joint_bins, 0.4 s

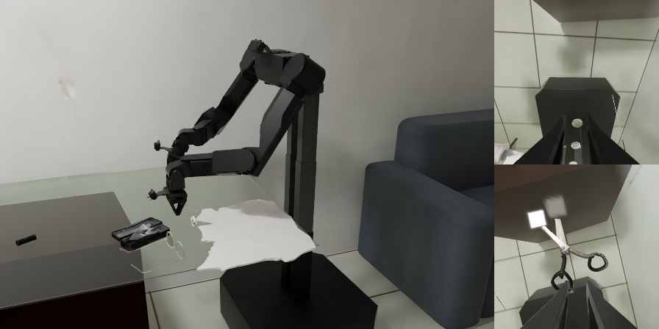R joints -25 28 56 -98 -37 -68 64, 533 -197 101, 41 -11 -91, -26 -97 0, 19. L joints 34 1 -52 55 35 42 -76, 559 21 12, 0 0 -100, 2 -100 0, 22. Torso joints 11. Base. Camera 918 1635 805, -36 -87 -34, -93 38 0

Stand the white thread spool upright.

128 128 128 128 128 128 128 48 128 126 127 134 125 139 117 61 128 128 128 128
